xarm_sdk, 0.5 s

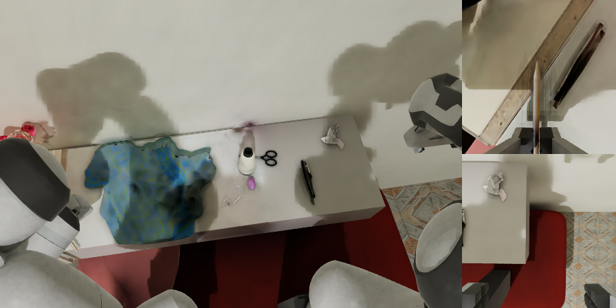R 331 -489 254, -1 0 -100, 0 -100 0, 78. L 309 465 26, -1 -1 -100, 57 -82 0, 4. Camera 27 43 947, 45 -6 -89, -14 -99 0
right.set_servo_cartesian([331.1, -489.2, 254.2, 180.0, 0.4, 0.3])
right.set_gripper_position(845)
left.set_servo_cartesian([308.6, 464.6, 25.5, -180.0, 1.0, 34.9])
left.set_gripper_position(48)

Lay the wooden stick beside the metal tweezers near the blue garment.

right.set_servo_cartesian([331.3, -489.4, 254.2, 180.0, 0.5, 0.3])
right.set_gripper_position(850)
left.set_servo_cartesian([311.0, 466.4, 13.8, -179.9, 0.0, 35.0])
left.set_gripper_position(42)
